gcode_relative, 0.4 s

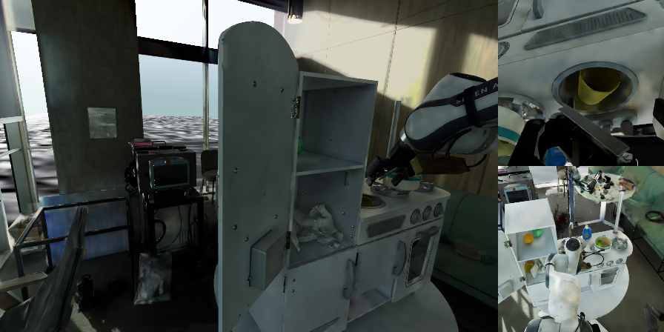R 505 -182 536, 53 -11 -84, 25 97 3, 89. Camera 60 506 743, 86 -45 -22, -46 -89 3

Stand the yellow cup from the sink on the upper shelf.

G91 G1 X14.9 Y-2.0 Z-14.2 A-0.1 B1.1 C-1.4 S88.6
